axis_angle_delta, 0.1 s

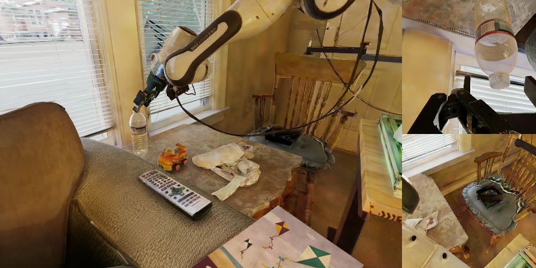R 871 212 200, 59 13 -80, -24 97 -1, 68. Camera 218 799 460, 49 -77 -40, -84 -54 1

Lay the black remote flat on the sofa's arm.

position: -4.4 -3.4 1.7; rotation: -0.36 0.85 0.39 5.1; gripper: 7.9
